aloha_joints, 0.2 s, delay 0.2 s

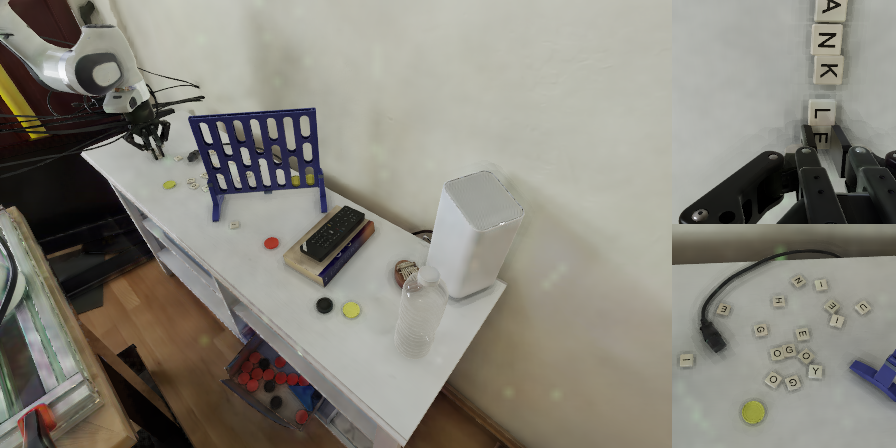R joints 64 56 -18 -103 33 154 115, 430 436 13, 0 -1 -100, 100 1 0, 18. Camera 182 -579 569, 50 51 -70, 70 -71 -3
[1.124, 0.972, -0.311, -1.795, 0.567, 2.681, 2.004, 0.20]

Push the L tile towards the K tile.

[1.135, 0.987, -0.316, -1.762, 0.563, 2.660, 2.031, 0.00]
